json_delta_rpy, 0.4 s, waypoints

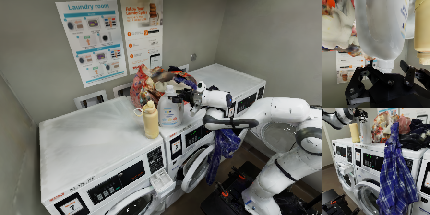R 625 206 254, 93 29 -25, -29 96 1, 88. Camera 13 742 752, 65 -48 -60, -59 -81 0

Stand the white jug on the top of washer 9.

{"arm": {"position": {"x": 25.5, "y": 7.6, "z": 0.4}, "rotation": {"roll": -0.1, "pitch": -1.5, "yaw": 0.1}}}
